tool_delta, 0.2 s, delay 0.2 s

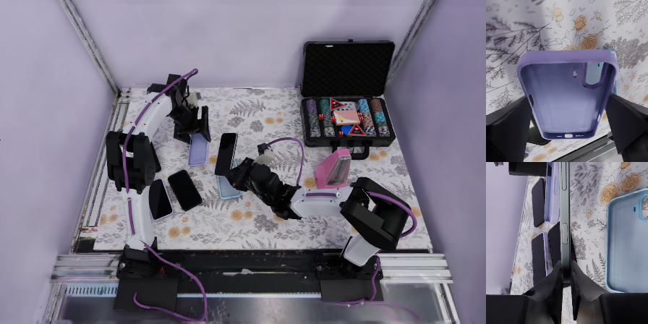R -56 834 440, -59 32 75, 63 75 18, 8. L -166 859 591, 37 92 15, 93 -36 -9, 75. Camera 965, -1 87 50, 100 1 0

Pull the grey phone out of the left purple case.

R501491504514500507492 L416389460522501471459
